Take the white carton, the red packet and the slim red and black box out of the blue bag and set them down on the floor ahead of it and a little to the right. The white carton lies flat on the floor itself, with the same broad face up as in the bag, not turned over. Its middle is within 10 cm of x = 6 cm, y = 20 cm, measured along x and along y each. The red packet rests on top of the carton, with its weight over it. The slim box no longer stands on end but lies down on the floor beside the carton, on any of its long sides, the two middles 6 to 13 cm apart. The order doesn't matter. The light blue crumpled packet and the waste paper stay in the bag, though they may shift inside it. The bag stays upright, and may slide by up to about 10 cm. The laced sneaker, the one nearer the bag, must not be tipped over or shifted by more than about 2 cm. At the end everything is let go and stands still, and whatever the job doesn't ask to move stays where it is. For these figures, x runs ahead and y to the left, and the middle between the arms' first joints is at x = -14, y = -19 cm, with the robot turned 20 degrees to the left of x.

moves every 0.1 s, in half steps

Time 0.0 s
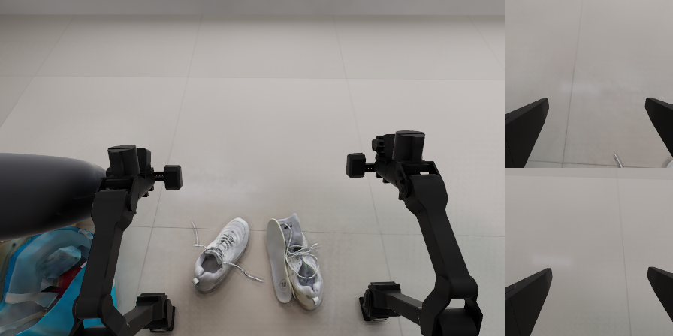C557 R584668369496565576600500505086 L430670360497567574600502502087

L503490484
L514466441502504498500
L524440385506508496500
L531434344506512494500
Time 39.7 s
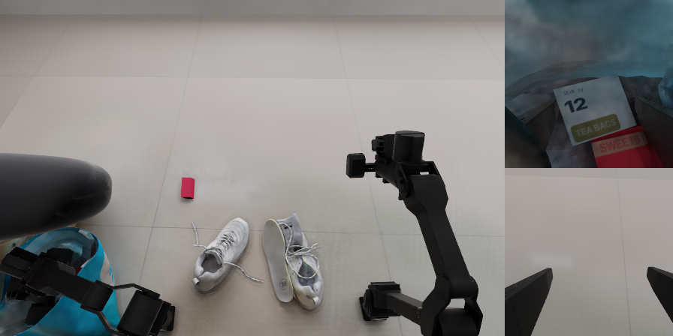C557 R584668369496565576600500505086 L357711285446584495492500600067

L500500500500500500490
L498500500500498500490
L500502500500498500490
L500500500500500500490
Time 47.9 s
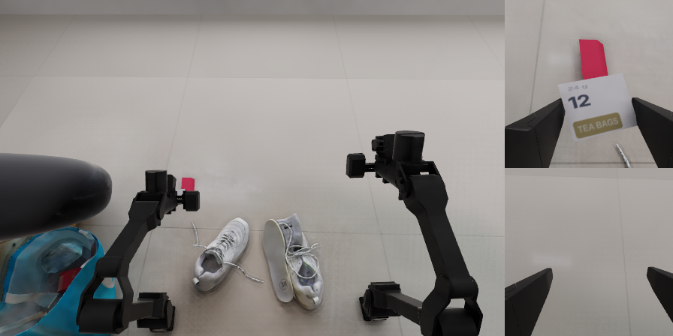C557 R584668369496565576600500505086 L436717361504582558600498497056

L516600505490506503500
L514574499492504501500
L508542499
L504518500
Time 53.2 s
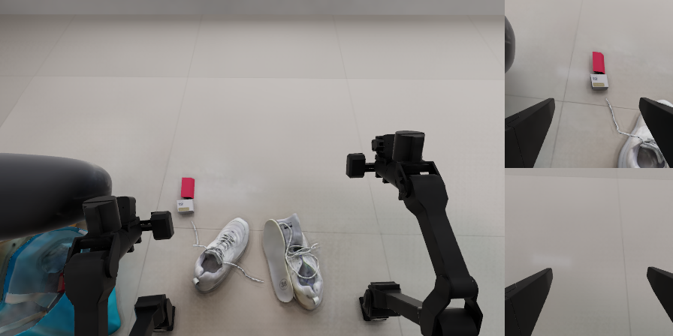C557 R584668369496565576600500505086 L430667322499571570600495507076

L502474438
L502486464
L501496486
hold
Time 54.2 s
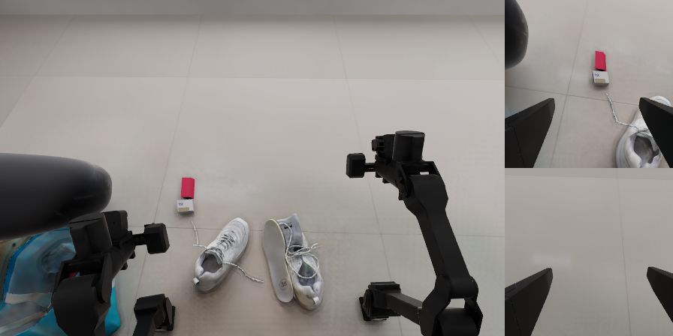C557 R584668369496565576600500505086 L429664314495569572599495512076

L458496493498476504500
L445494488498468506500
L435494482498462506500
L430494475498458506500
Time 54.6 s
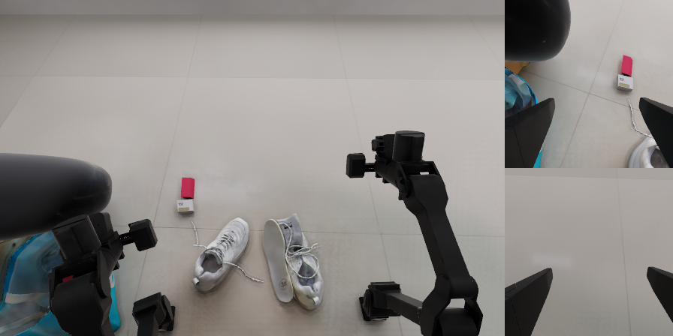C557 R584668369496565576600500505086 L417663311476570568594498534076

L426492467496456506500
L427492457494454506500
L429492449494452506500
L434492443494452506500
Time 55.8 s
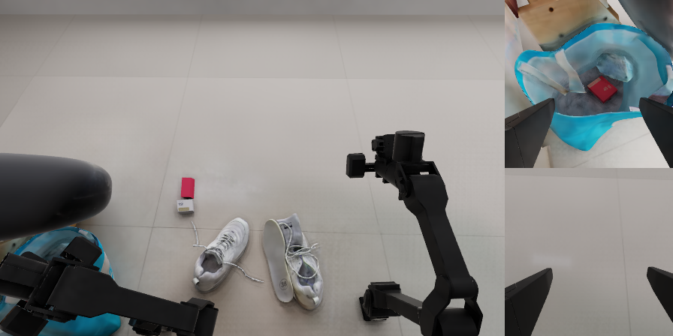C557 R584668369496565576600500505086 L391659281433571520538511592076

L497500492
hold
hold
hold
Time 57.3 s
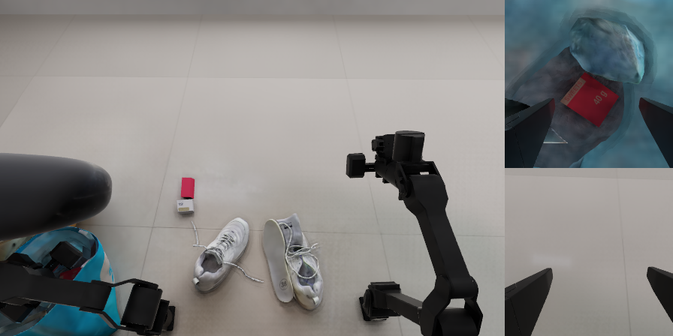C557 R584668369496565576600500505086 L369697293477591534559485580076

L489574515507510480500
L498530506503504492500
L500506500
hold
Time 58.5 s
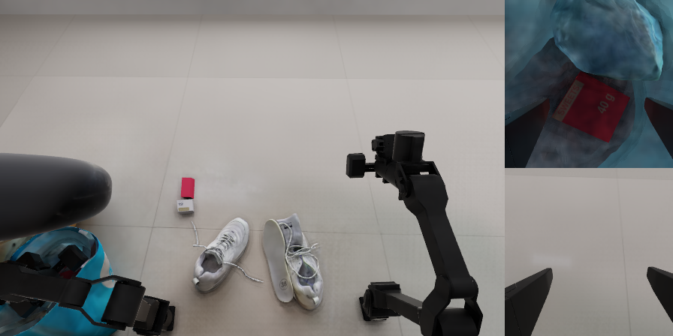C557 R584668369496565576600500505086 L368706294487594531567485572086

L502512498490510501500
L502508498494508502500
L502508500496506500500
L502508500496506500500
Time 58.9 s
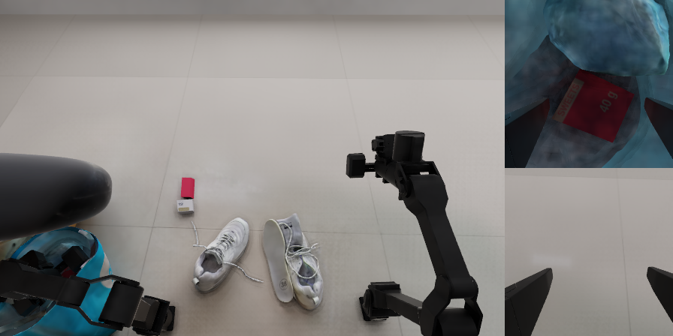C557 R584668369496565576600500505086 L369707294488595528571489569086

L500510500496506502500
L500510498496506502500
L502510498494506500500
L502506500496506500500
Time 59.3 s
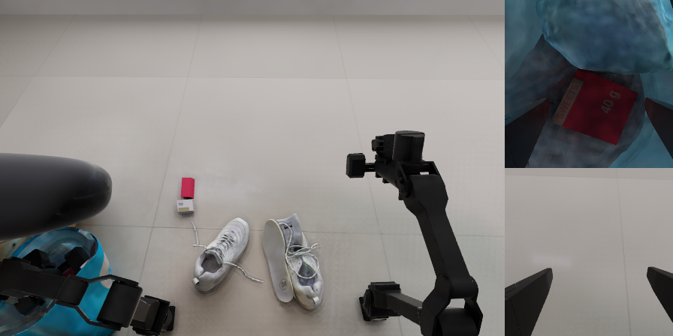C557 R584668369496565576600500505086 L369709294488596525574491567086

L502508500
L502508500498504500500
L502510498496502500500
L500508498496504502500
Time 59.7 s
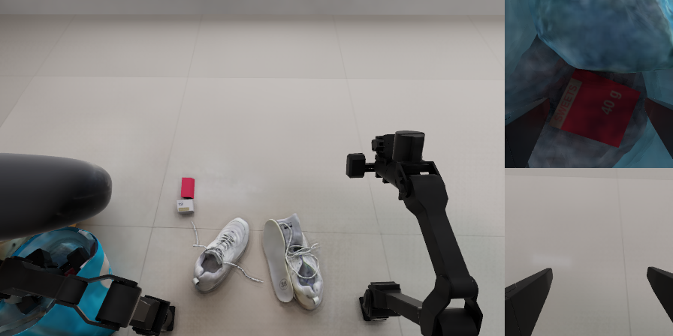C557 R584668369496565576600500505086 L369711294489597524576493565086

L500510500
L500508500498502502500
hold
hold
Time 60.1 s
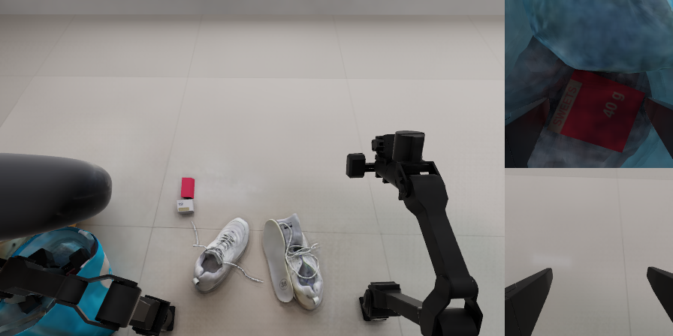C557 R584668369496565576600500505086 L369712294489597523577494564086

hold
hold
L500498500500500500495
L502500500500500498495
L500500500500502500490
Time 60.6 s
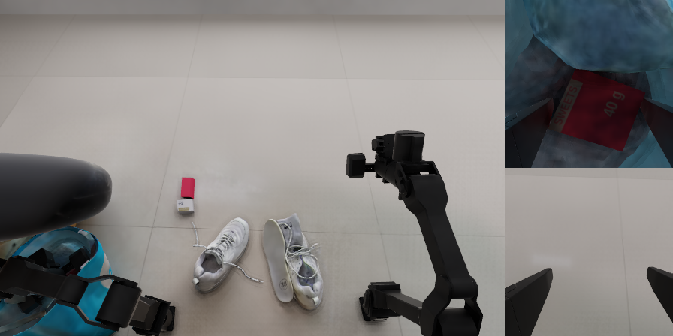C557 R584668369496565576600500505086 L369712293489597523577494564077

L500500500500500500490
L500500500500500500490
L500500500500500500490
L500500500500500500490
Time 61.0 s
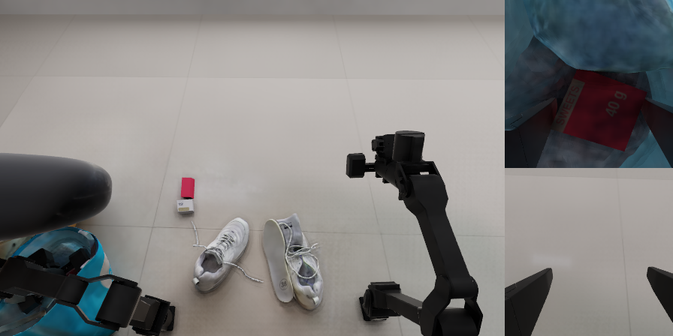C557 R584668369496565576600500505086 L369712293489597523577494564072

L500500500500500500490
L500500500500500500495
L500500500500500500495
L500492500500498500495
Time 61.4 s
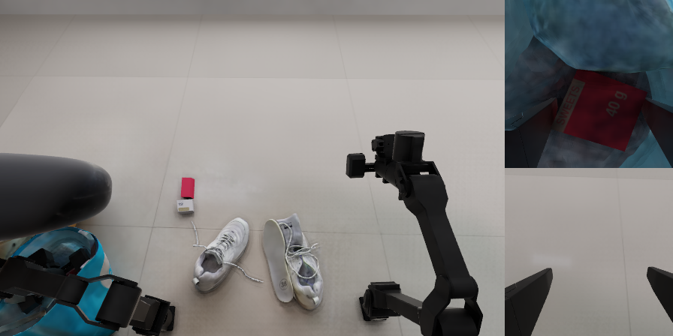C557 R584668369496565576600500505086 L369712293489597523577494564071

L500482500502498500505
L502478500504494500500
L502478500506492498500
L500478500508486499500
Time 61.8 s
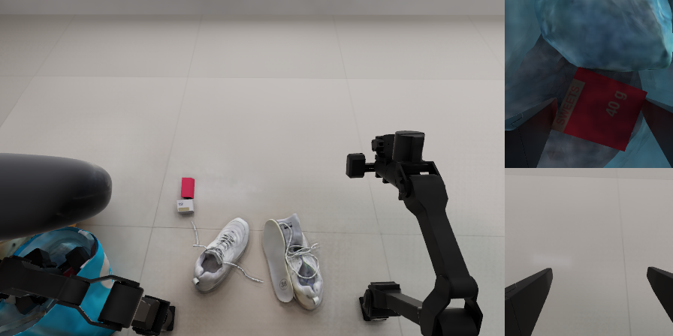C557 R584668369496565576600500505086 L369708293488596525574492567072

L500478500510484501500
L500478500514480501500
L500478500516478501500
L502488500510486499500
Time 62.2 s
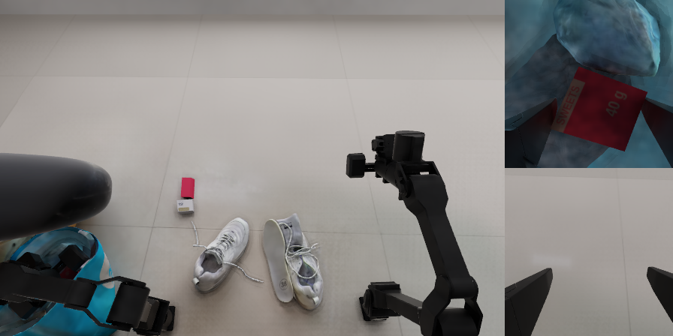C557 R584668369496565576600500505086 L369704293484594531564486575072

L502498500502494498500
hold
hold
hold
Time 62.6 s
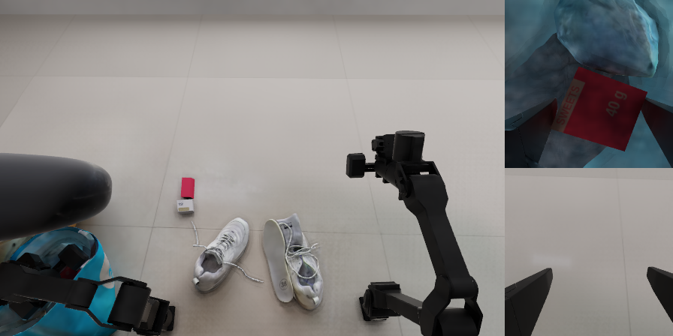C557 R584668369496565576600500505086 L370704293484594531563485576072

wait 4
L500486498500498504500
L503452488497492516500
L512412477494484528500
L530380468495476538500
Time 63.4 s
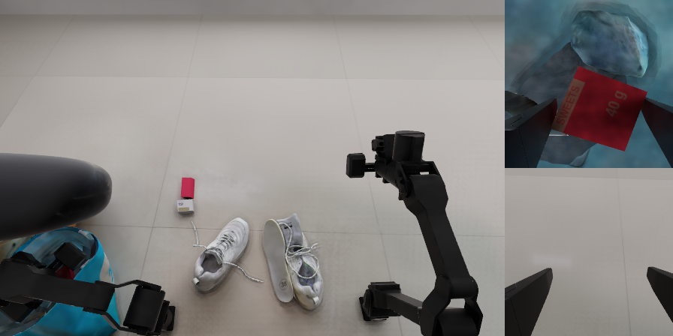C557 R584668369496565576600500505086 L371691290469591527558495581072

L549364459497472546500
L567366454499470546500
L577386453501472542500
L571414461502476534500
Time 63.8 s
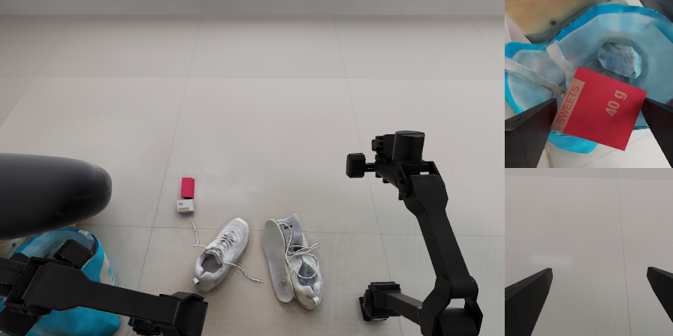C557 R584668369496565576600500505086 L383668282441579519542510590072

L550448475502486522500
L523480490501494510500
L506496498
hold
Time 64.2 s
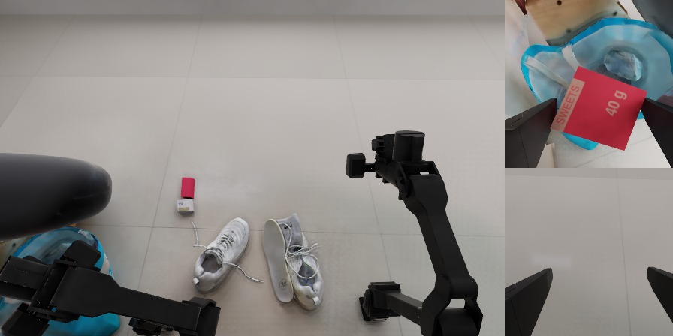C557 R584668369496565576600500505086 L390661279432571516535513593072

hold
hold
hold
L500500504500502500500
L503504512500508498500
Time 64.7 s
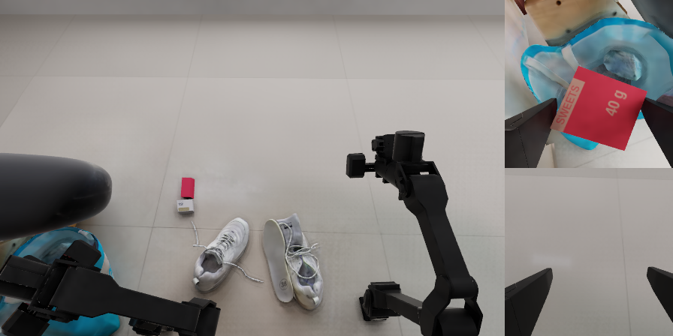C557 R584668369496565576600500505086 L390661280432571516536513592072

L508508527500516496500
L514512537500524496500
L521516548500530494500
L528518554501534492500
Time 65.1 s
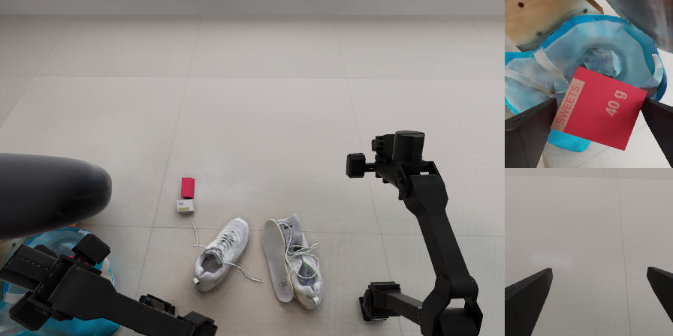C557 R584668369496565576600500505086 L392663286437573526549512586072

L538520559501540490500
L546522559499542490500
L552522560499544490500
L558524554497546490500
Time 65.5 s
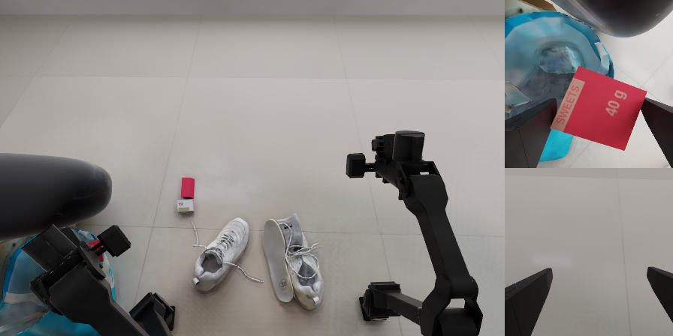C557 R584668369496565576600500505086 L402668299455578544575507566072

L565524547497546490500
L567522541495546492500
L568520533495542492500
L565520522494540494500
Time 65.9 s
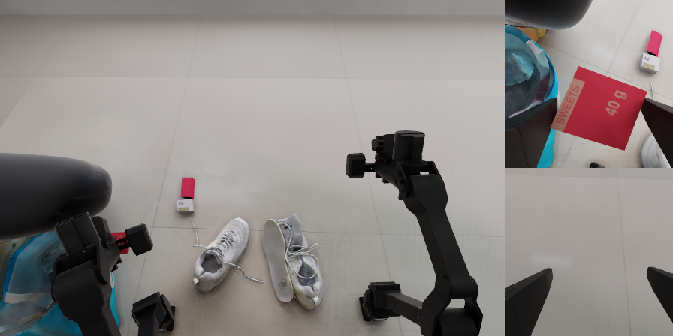C557 R584668369496565576600500505086 L414671307472581552591504542072

L561518516494536494500
L553516510494532496500
L544514505494526498500
L530510504496518498500
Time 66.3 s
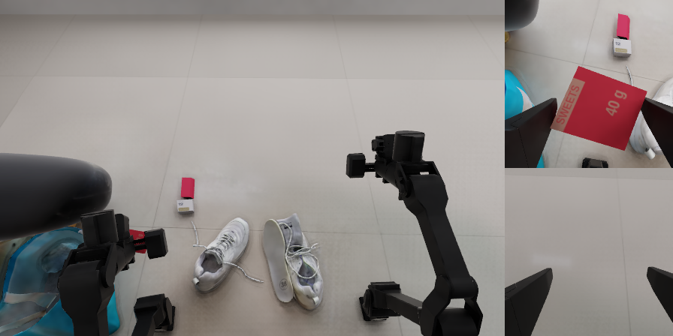C557 R584668369496565576600500505086 L425675309488584553598502519072

L518506501498512500500
L508504501
hold
hold
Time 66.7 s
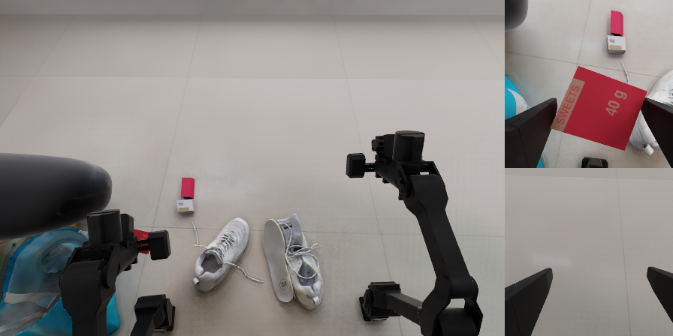C557 R584668369496565576600500505086 L427676310490584553599502515072

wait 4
L500500506
L500506526496502500500
L500514552492504499500
L503526576488506499500
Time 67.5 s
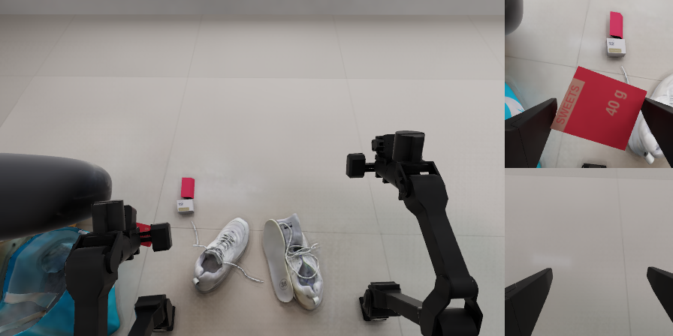C557 R584668369496565576600500505086 L427677317491586551599502514072

L506538595488508499500
L511554607486510499500
L514570613482510501500
L521584610482512501500
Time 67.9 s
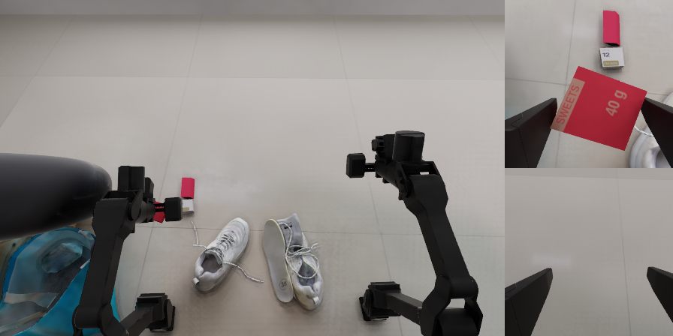C557 R584668369496565576600500505086 L429690338494591540600503506072

L525598604484512501500
L528606592484510501500
L527610576484510501500
L526604560486510501500
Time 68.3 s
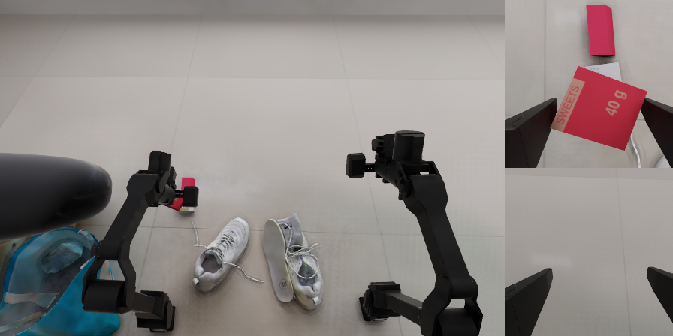C557 R584668369496565576600500505086 L434711356496595530600504498072

L523592546488508501500
L518572529490506501500
L511544515494504502500
L504516506
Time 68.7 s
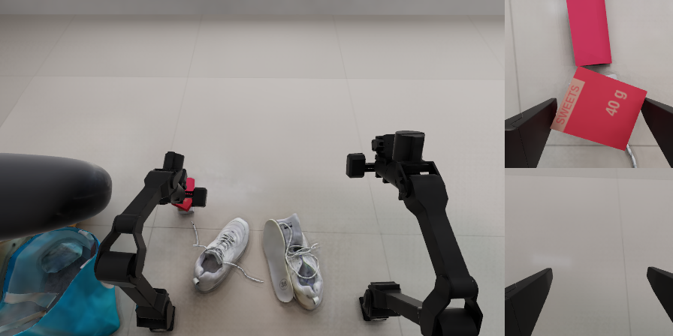C557 R584668369496565576600500505086 L438723361497597524600505494072

L500502504
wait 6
L500504500
L500508498
L500510498
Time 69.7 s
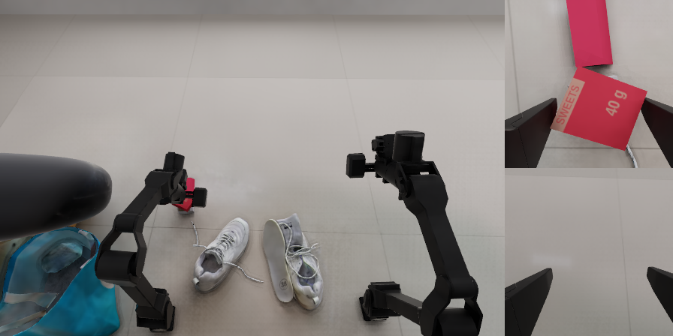C557 R584668369496565576600500505086 L437725361497597524600505494072

L500510500
L500508502
L500510500
L500510498
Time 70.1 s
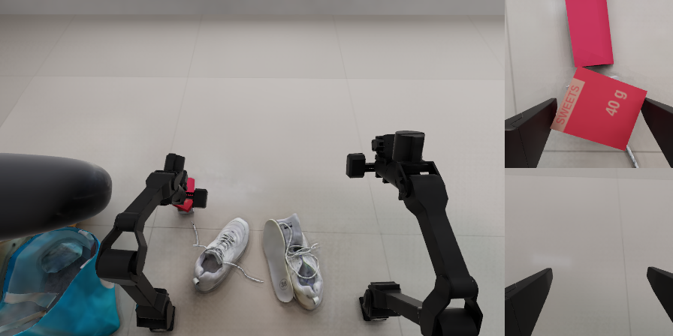C557 R584668369496565576600500505086 L437726361496597524600505494072

L500508498
L500504500
hold
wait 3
L502500500500500500515
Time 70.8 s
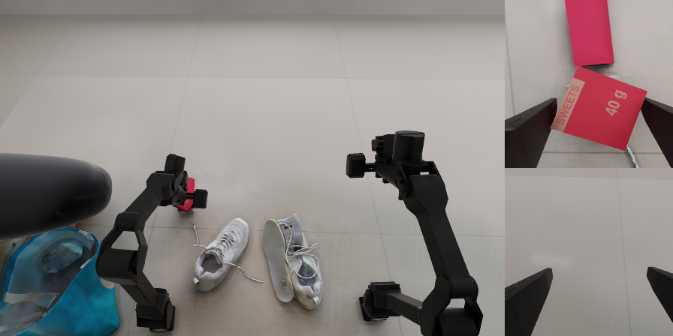C557 R584668369496565576600500505086 L437727361496597524600505494072

L500500500500500500515
L500500500500500500510
hold
hold
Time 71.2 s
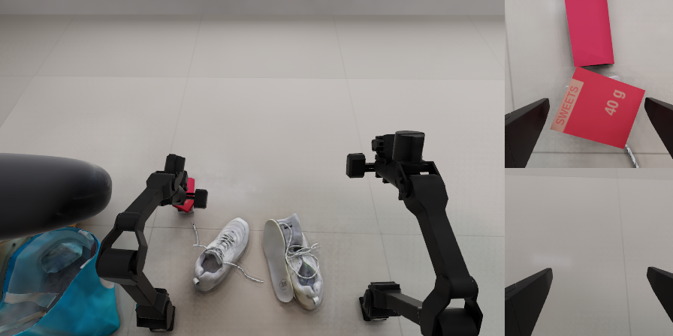C557 R584668369496565576600500505086 L437727361496597524600505494086

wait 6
L500484496502500498500
L503444486506500496500
L504398472510502495500
L505376458515504493500
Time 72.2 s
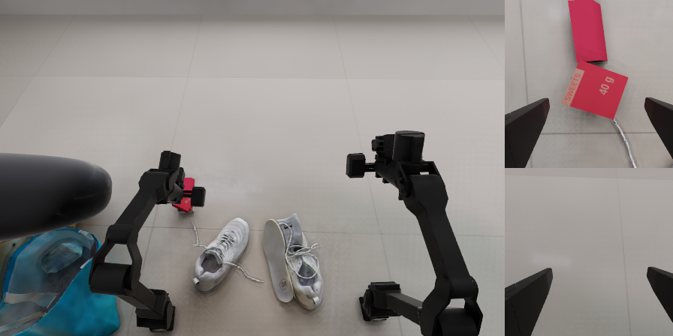C557 R584668369496565576600500505086 L438717359498596528600504494086

L503388450515504493500
L503426462508502495500
L501468482
L500492496
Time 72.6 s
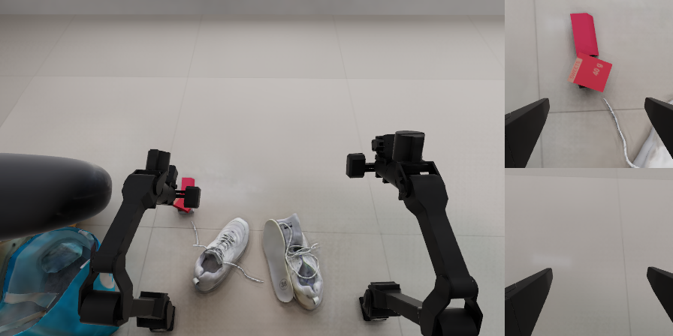C557 R584668369496565576600500505086 L438701352502594534600500492086

hold
hold
hold
hold
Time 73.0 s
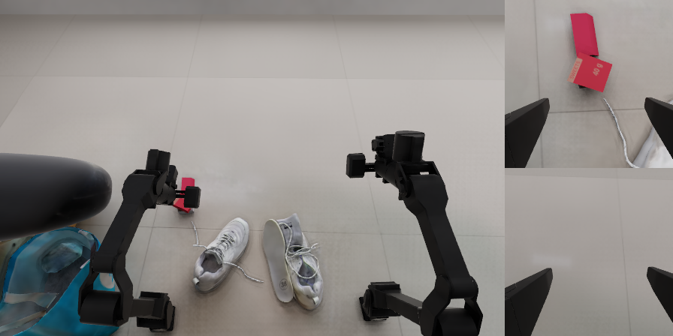C557 R584668369496565576600500505086 L438701352502594534600500492086

hold
hold
hold
hold
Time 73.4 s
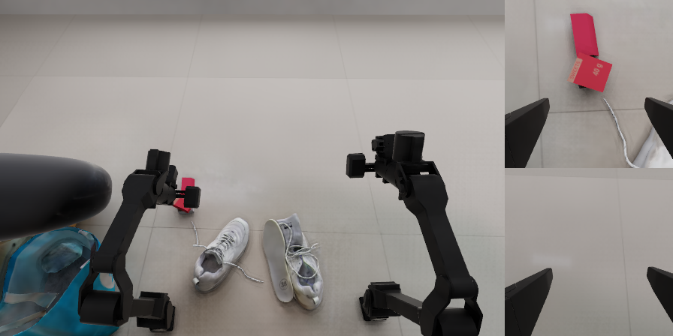C557 R584668369496565576600500505086 L438701352502594534600500492086

hold
hold
hold
hold
